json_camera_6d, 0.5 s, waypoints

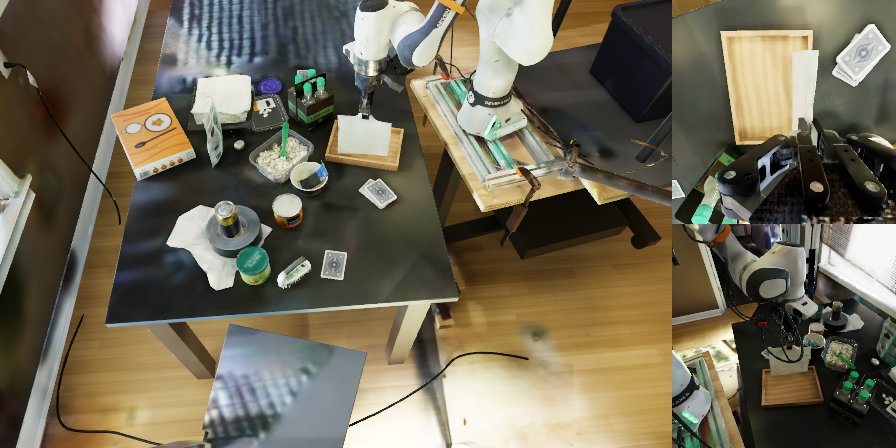R 89 -326 1323, 0 55 83, -21 82 -54, 9. Camera 1121, 0 -55 -83
{"arm": {"position": [0.089, -0.326, 1.323], "rotation": [0.979, 0.170, -0.116, -0.206, 0.817, -0.539], "gripper": 0.009}}

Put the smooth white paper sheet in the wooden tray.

{"arm": {"position": [0.103, -0.375, 1.388], "rotation": [0.980, 0.163, -0.112, -0.198, 0.819, -0.539], "gripper": 0.000}}
